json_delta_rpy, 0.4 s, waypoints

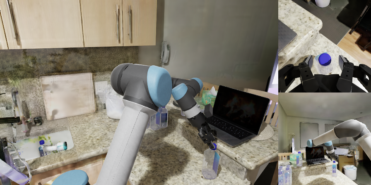R 568 -239 411, 21 -55 -81, -94 -35 0, 56. Camera -174 -468 882, 70 65 -31, 68 -73 0

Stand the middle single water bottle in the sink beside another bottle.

{"arm": {"position": {"x": 5.0, "y": -7.6, "z": -15.6}, "rotation": {"roll": -0.1, "pitch": 0.6, "yaw": -1.9}}}
